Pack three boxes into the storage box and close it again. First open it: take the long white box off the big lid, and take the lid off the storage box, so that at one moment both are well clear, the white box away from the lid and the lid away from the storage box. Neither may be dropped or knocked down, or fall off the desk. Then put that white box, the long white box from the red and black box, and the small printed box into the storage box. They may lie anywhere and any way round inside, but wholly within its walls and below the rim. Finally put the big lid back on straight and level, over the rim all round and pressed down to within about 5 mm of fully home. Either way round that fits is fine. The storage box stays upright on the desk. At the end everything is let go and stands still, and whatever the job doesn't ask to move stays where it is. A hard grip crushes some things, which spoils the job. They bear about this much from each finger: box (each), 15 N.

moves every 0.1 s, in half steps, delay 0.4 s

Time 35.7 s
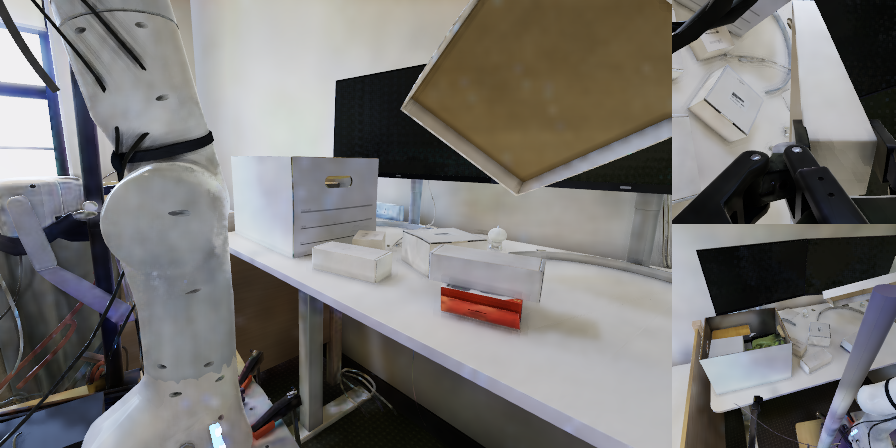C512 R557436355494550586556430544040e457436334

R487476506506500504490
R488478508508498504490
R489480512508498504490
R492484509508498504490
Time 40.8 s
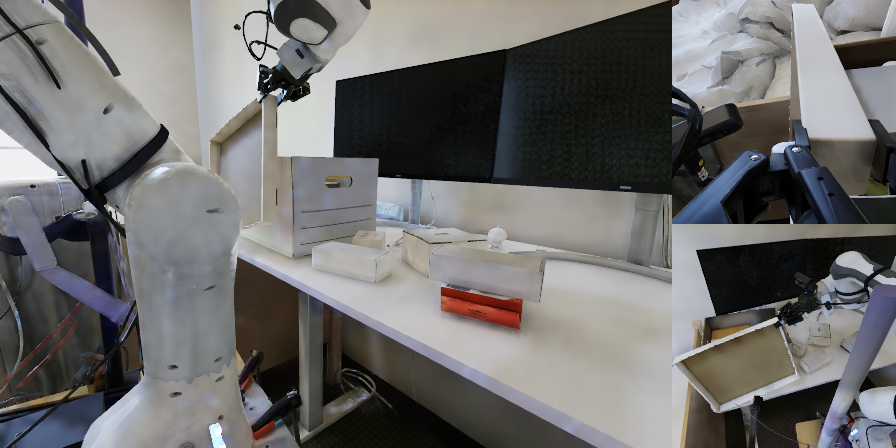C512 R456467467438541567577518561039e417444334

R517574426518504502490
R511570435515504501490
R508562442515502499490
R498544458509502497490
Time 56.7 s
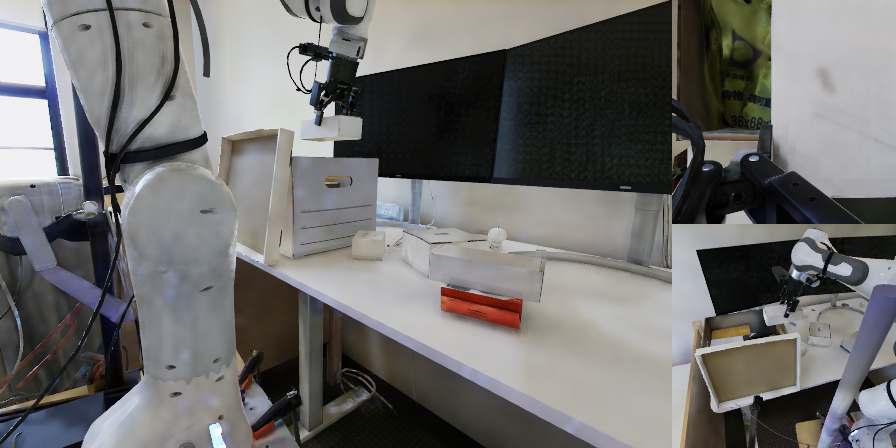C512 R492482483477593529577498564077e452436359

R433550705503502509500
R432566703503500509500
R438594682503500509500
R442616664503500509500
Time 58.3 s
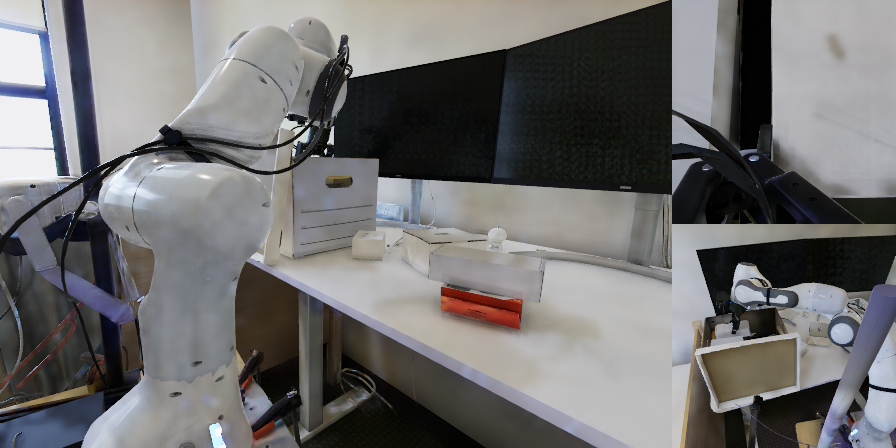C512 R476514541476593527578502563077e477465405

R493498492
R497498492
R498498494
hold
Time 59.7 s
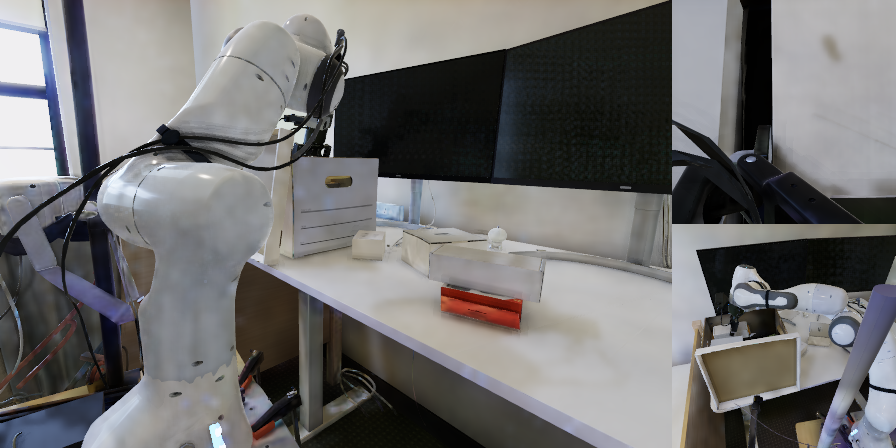C512 R473515542477593529578500563084e476464404

R543360397506458492500
R551378364507444489500
R560420336507432485500
R566458317508424480500
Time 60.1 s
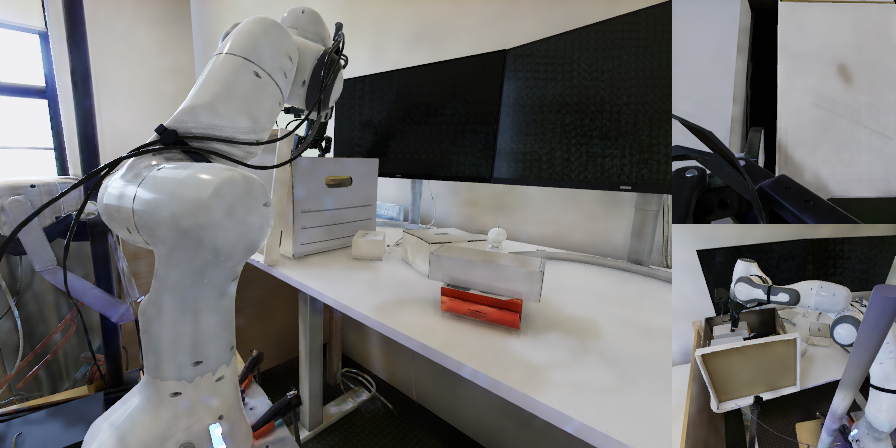C512 R474506540477593529576498565088e476461401

R568492305507422478500
R566512300509420476500
R568528299509420476500
R570536298509420476500
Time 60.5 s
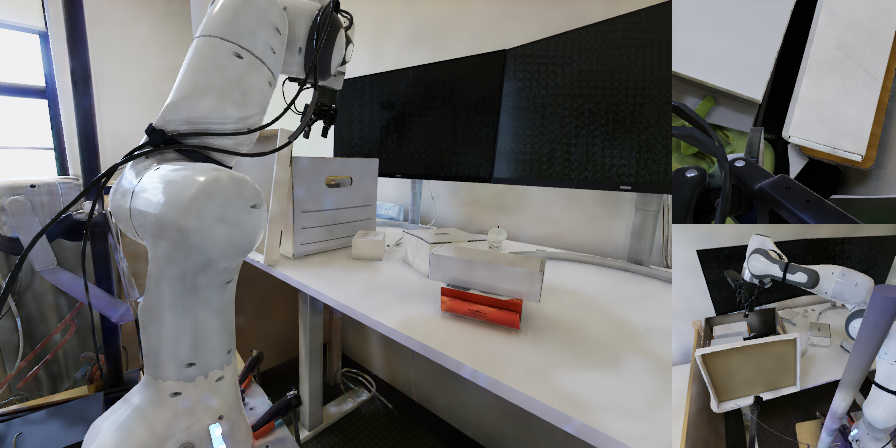C512 R484484519473592528550489586088e474450387

R574544303510420473500
R578548308511418475500
R582560322511418475500
R587568335509418476500
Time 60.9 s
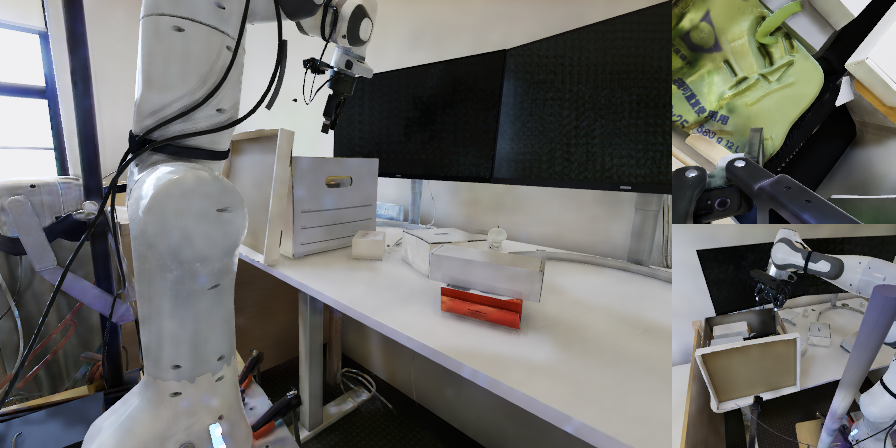C512 R495485492471593522509480598088e467440370

R594590362506418475500
R601608387502418474500
R599632438498416469500
R595650480497416467500
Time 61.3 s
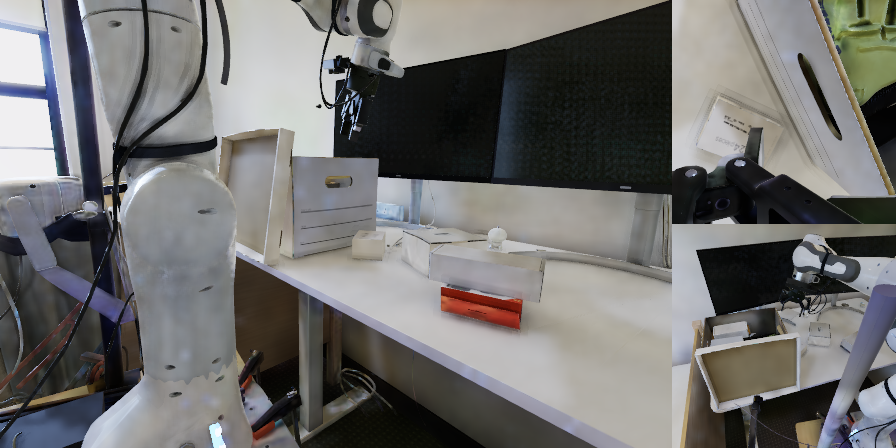C512 R510493465475595516467476591088e457436359

R556650534495412466500
R522644569495410468500
R484638594494414470500
R460632605497418472500
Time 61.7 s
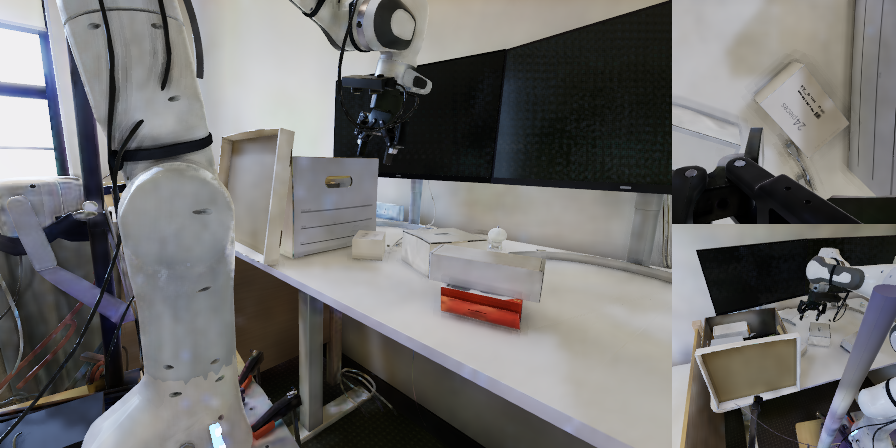C512 R523507450480597510436479574088e455435356

R464618586499438477500
R476604565499456484500
R495566542501472489500
R507532532502482493500
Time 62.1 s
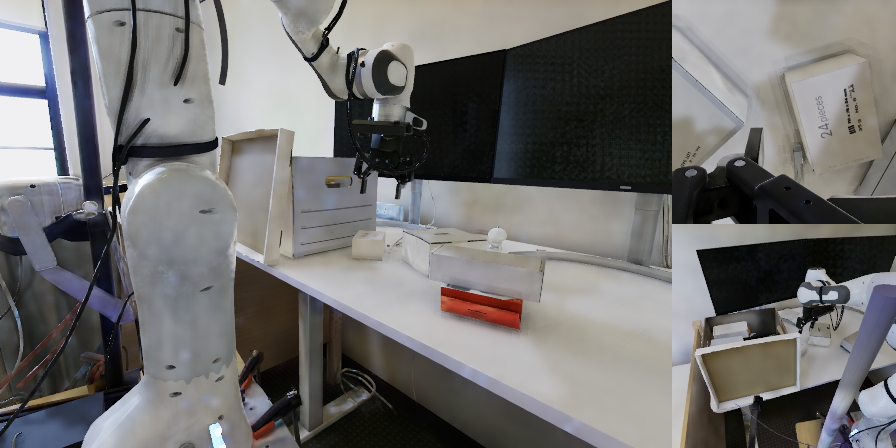C512 R525532457493600501408493538088e461437361

R510508530502486493500
R510496528502490493500
R510494528502490493500
R508494529502490493500
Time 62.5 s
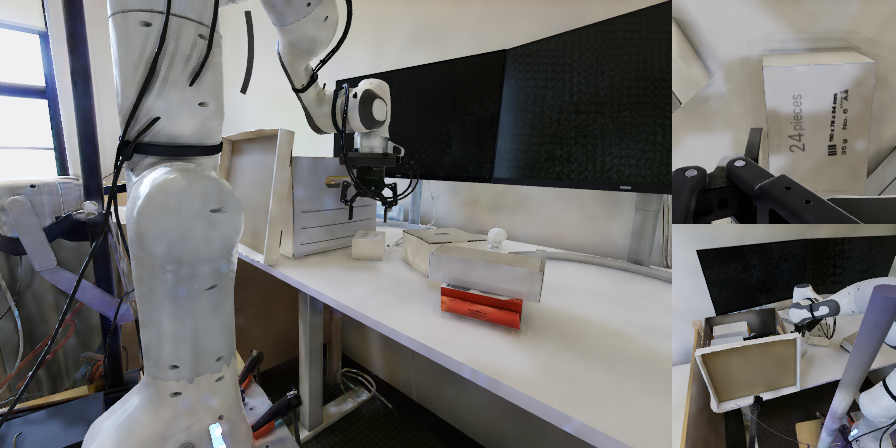C512 R520545462497600499403497525088e465438365

R505494526502492495500
R501496523
R501498516
R501502510
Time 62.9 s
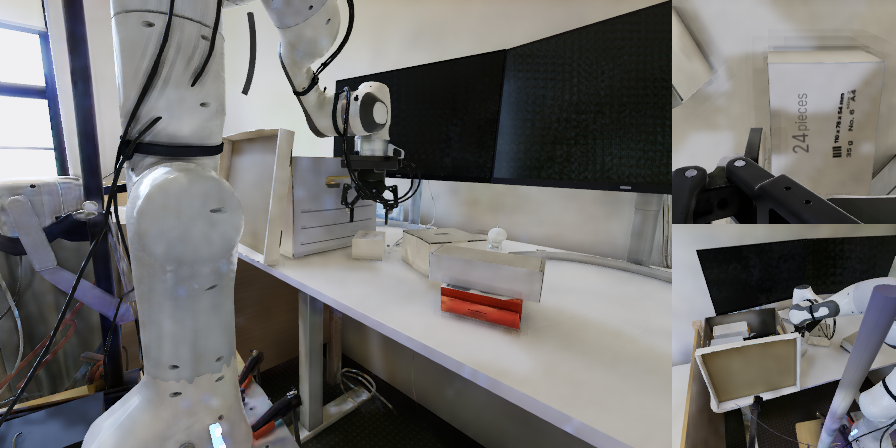C512 R522546462499600499402499522088e466438366

R501502504
hold
hold
hold
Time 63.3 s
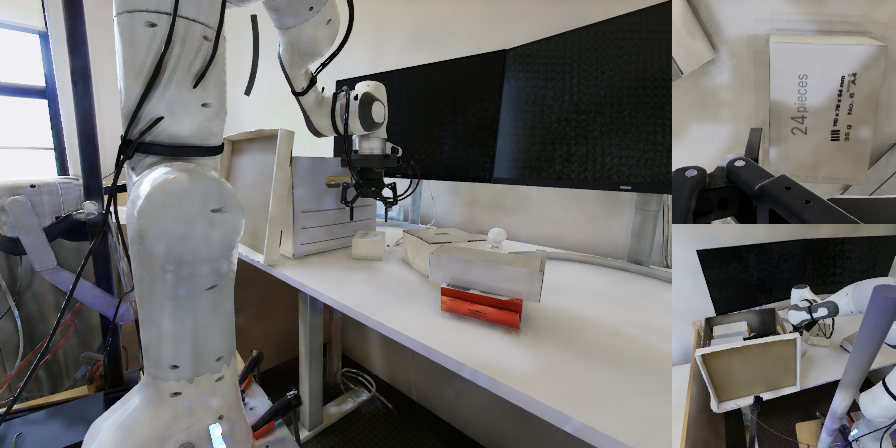C512 R522545465501600500402501519088e466438366

hold
hold
hold
hold
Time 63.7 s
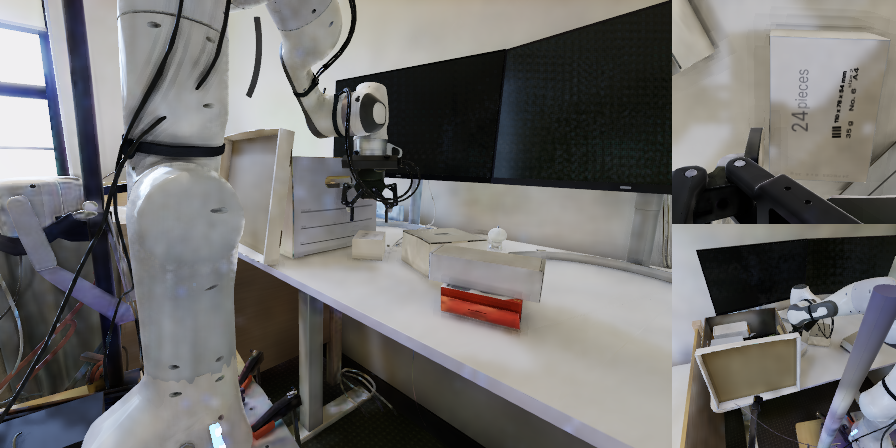C512 R522546466500600500402500519088e467439367

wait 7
R501504496
R501512496
R501518496498502501500
R502522495
R503528497500504500500
R506530498
R506534500
R507534502500506500500
R508536504
R508536504
R506536504
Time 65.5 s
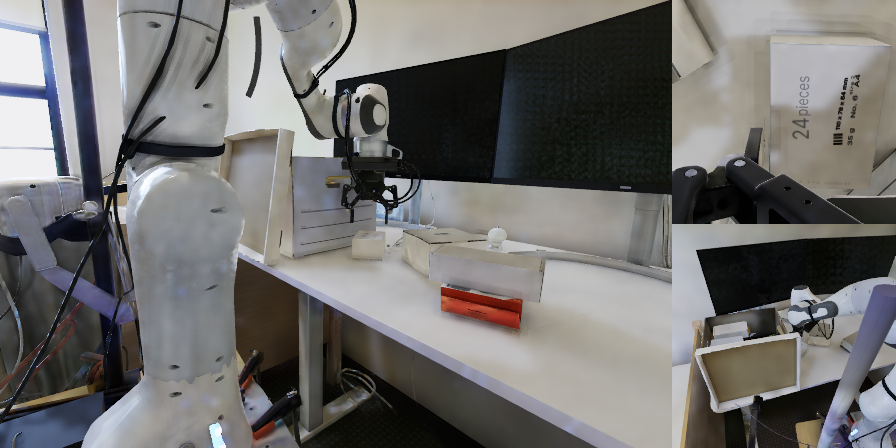C512 R522547465500600500402500520088e467439367

R506536504
R504530505
R504524505
R504518505
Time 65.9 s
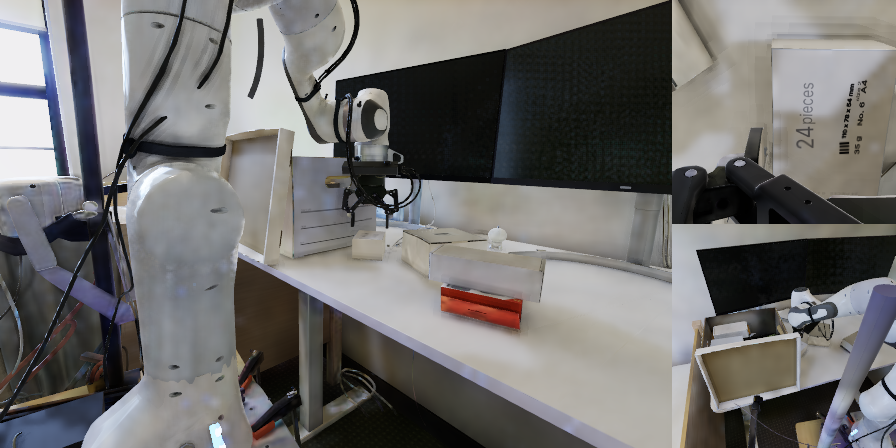C512 R522550464499600499402500521088e468439367

R504516505
R501514504
R501510504
R501506502
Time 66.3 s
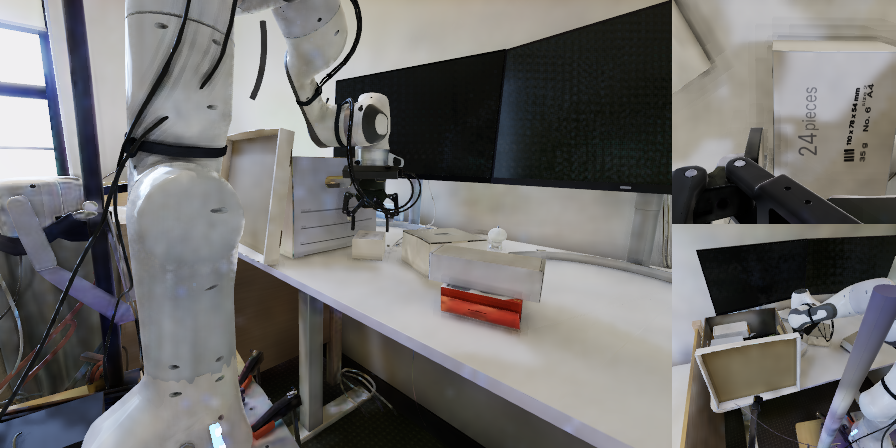C512 R523552464499600499402500521088e469440368

hold
hold
hold
R500502500
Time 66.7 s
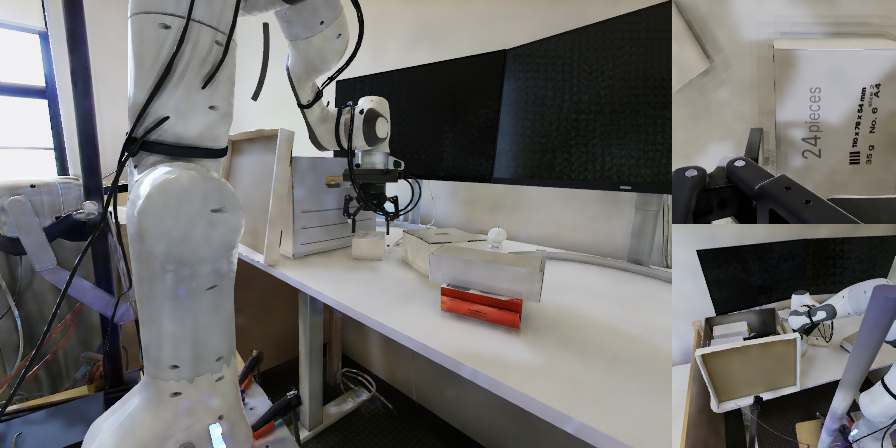C512 R523554465500600500403500522088e470440369

R500508500
R500514500
R500520500
R500522500
R500524500
R499524498
R499522498
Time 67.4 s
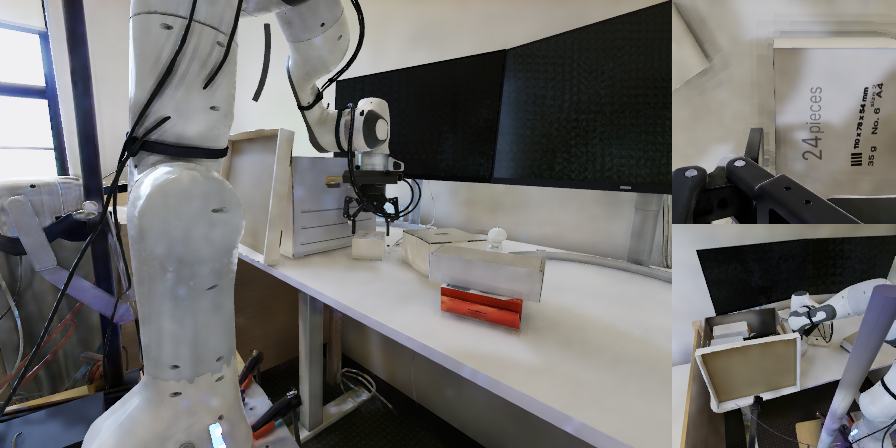C512 R523555465500600500403500522088e471440369

R499520498
R500520500
R500520500
R500522500
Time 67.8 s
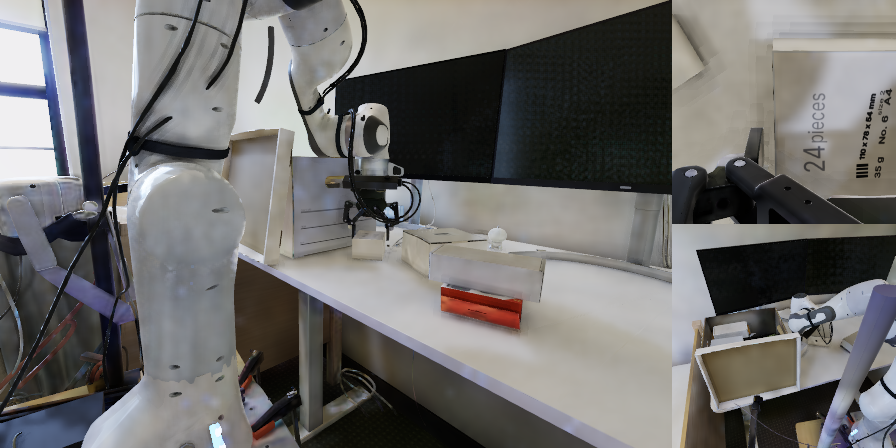C512 R523559465500600500402500522088e472441370

R500516500
R500510500
R499504498500500500490
R499500498500500500490
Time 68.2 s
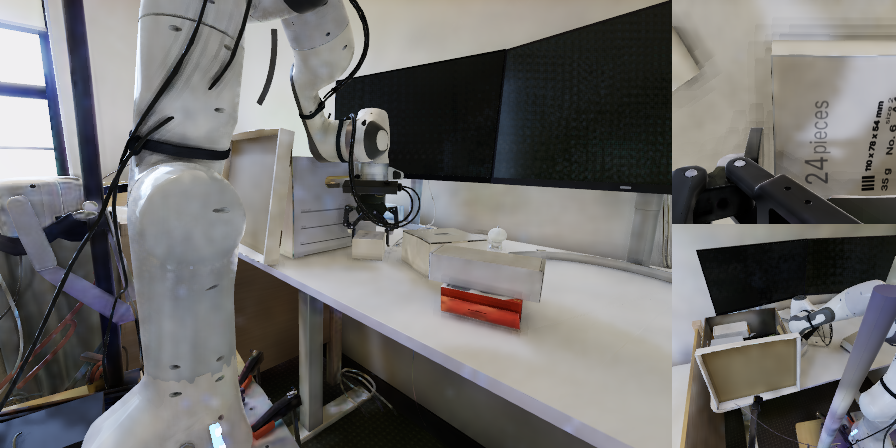C512 R523561465500600500402500522088e473441371

R499500498500500500494
hold
hold
hold
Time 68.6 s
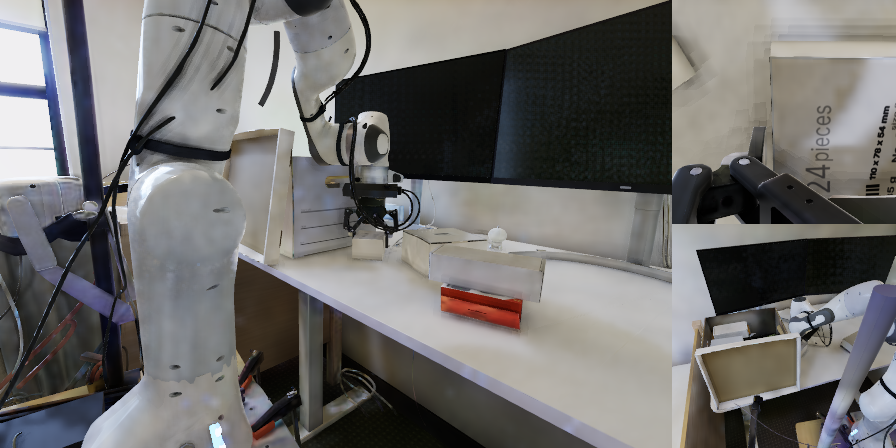C512 R523563465500600500402500522078e474442371

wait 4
R499494498
R499488498
R499482498
R499476498
R499470498
R499466498
R497464497
R497462497
R494468496
R494474496
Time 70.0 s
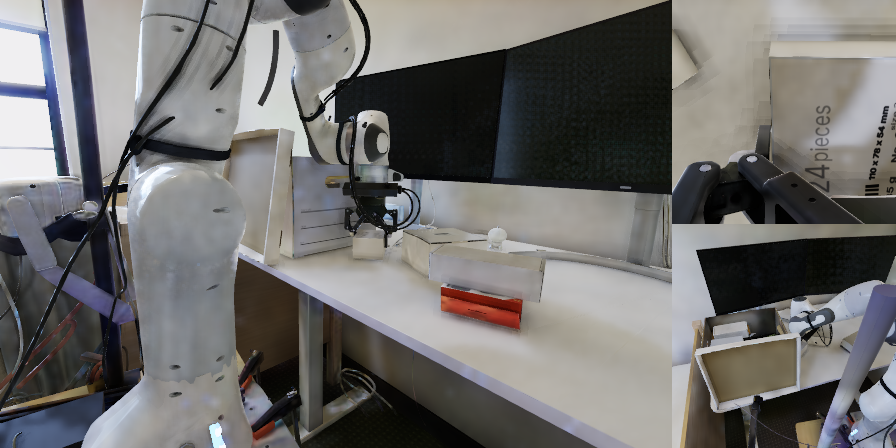C512 R523562465501600500402500522079e474441371

R492478496
R492482496
R492482496
R492482496
